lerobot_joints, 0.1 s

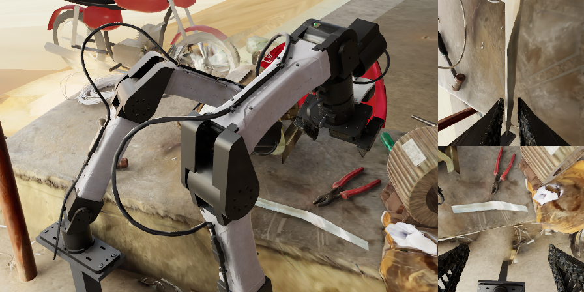R joints -12 78 99 -85 -7 -11, 274 -249 301, 45 2 -89, 1 -100 -2, 94. L joints -32 122 95 -78 -36 -44, 349 108 75, 14 61 -78, 15 -79 -59, 19. Camera -459 -501 757, 69 49 -53, 58 -82 0
{"right_j1.pos": -12.5, "right_j2.pos": 77.5, "right_j3.pos": 98.7, "right_j4.pos": -84.9, "right_j5.pos": -6.6, "right_j6.pos": -11.4, "right_grip.pos": 100, "left_j1.pos": -32.2, "left_j2.pos": 122.0, "left_j3.pos": 94.6, "left_j4.pos": -77.7, "left_j5.pos": -35.7, "left_j6.pos": -43.9, "left_grip.pos": 20}

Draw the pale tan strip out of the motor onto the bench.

{"right_j1.pos": -12.5, "right_j2.pos": 77.5, "right_j3.pos": 98.7, "right_j4.pos": -84.9, "right_j5.pos": -6.6, "right_j6.pos": -11.4, "right_grip.pos": 100, "left_j1.pos": -32.7, "left_j2.pos": 121.7, "left_j3.pos": 93.9, "left_j4.pos": -79.4, "left_j5.pos": -33.9, "left_j6.pos": -44.1, "left_grip.pos": 0}
